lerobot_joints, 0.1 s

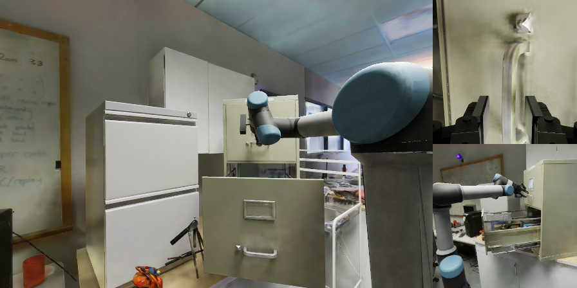R joints -200 -87 87 -146 -115 -75, 626 -199 548, 56 -66 -50, 33 -38 86, 27. Camera -12 517 529, 81 -58 1, -58 -81 -2
{"j1.pos": -200.2, "j2.pos": -86.8, "j3.pos": 86.9, "j4.pos": -146.4, "j5.pos": -115.0, "j6.pos": -74.8, "grip.pos": 32}

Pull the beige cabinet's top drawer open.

{"j1.pos": -200.4, "j2.pos": -86.2, "j3.pos": 86.4, "j4.pos": -146.7, "j5.pos": -114.7, "j6.pos": -75.0, "grip.pos": 31}
